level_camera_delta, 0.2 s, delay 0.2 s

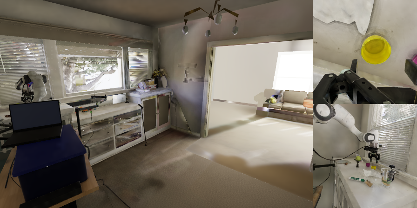R -1774 515 2061, -16 98 6, -37 0 -93, 76. Camera 601, 0 25 97, 100 0 0

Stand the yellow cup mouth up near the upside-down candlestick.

R500522502500500500501
